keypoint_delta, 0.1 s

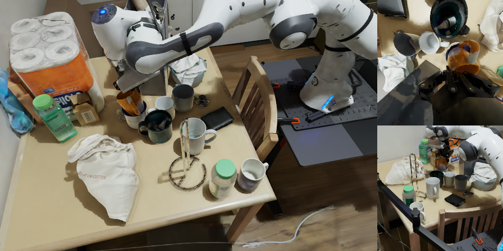R -205 660 652, 4 98 18, -84 13 -53, 9. Camera 802, -1 81 59, 100 1 0

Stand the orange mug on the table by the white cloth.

R502498501495501495509499505
